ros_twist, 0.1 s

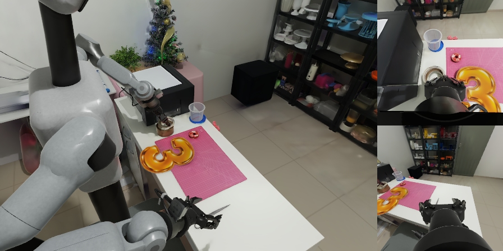R 297 -322 188, 78 25 -58, 31 -95 1, 89. L 408 281 69, 44 0 -90, 0 -100 0, 7. Camera 20 -681 926, 36 68 -64, 88 -47 0

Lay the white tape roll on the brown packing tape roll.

right_twist: {linear: {x: 0.000, y: 0.000, z: 0.000}, angular: {x: 0.00, y: 0.00, z: 0.00}}
right_gripper: {position: 0.089}
left_twist: {linear: {x: -0.024, y: -0.004, z: -0.003}, angular: {x: 0.00, y: 0.00, z: 0.00}}
left_gripper: {position: 0.000}
